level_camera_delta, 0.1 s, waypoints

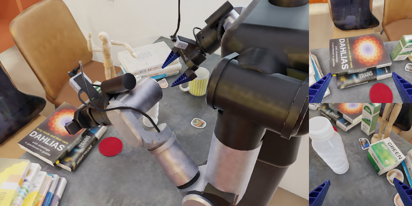R 50 683 847, -76 62 -21, -29 -3 96, 103. L -212 625 596, -62 59 52, 63 -1 77, 103. Camera 838, 0 70 72, 100 0 0

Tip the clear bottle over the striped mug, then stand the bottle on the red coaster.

R498481467501484491500
